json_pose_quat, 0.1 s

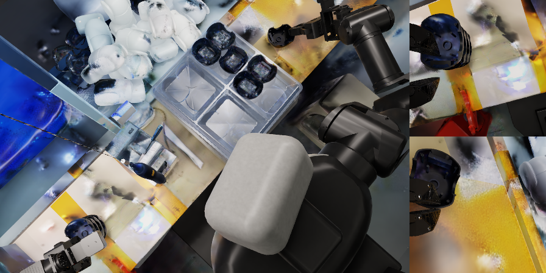R 333 -632 36, 57 -1 -82, -28 -94 -18, 6. L 310 418 161, 1 0 -100, -95 30 -1, 36. Camera 161 48 1112, 12 -13 -98, -74 -68 0
{"right": {"position": [0.333, -0.632, 0.036], "rotation": [0.044, -0.941, 0.165, -0.294], "gripper": 0.006}, "left": {"position": [0.310, 0.418, 0.161], "rotation": [0.002, -0.590, 0.807, -0.004], "gripper": 0.036}}

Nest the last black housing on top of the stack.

{"right": {"gripper": 0.000}, "left": {"position": [0.313, 0.418, 0.180], "rotation": [0.006, -0.590, 0.807, -0.007]}}
